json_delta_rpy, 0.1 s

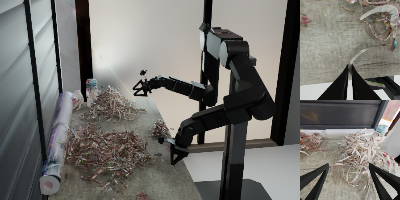R 442 -230 168, 93 -1 -37, 0 -100 1, 99. L 323 431 60, 34 -3 -94, -6 -100 1, 7. Camera 572 1780 848, -10 -93 -34, -99 11 0

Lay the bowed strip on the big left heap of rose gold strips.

{"left": {"position": {"x": 8.1, "y": -5.2, "z": 20.3}, "rotation": {"roll": -0.5, "pitch": -0.1, "yaw": -0.1}, "grip": 0.00}}
